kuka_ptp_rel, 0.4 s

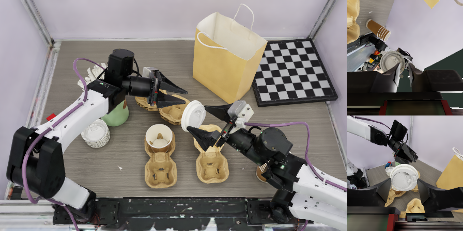R joints 52 43 24 27 -1 0, 195 -45 276, 59 80 14, 80 -59 0, 77. L joints -25 86 63 -8 60 -98, 262 5 284, 3 -97 -25, 58 -19 79, 26. Camera -176 23 951, 49 0 -87, 0 -100 -1

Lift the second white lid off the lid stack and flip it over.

R: PTP_REL {A1 1.54, A2 2.45, A3 4.01, A4 -6.92, A5 1.62, A6 -0.22}
R: GRIP(75.4)
L: PTP_REL {A1 4.65, A2 0.88, A3 12.66, A4 -28.49, A5 -1.03, A6 30.72}
L: GRIP(26.2)
